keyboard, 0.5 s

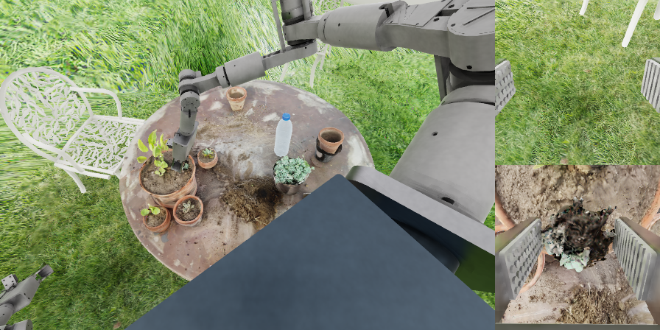R -224 689 487, -28 95 11, 25 -3 97, 49. L -724 880 156, -45 68 58, 79 1 61, 81. Base. Head -36 54. Camera 921, 1 82 57, 100 -1 0

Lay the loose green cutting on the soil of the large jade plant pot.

R> a8 f15 w6 q1 j1 x1
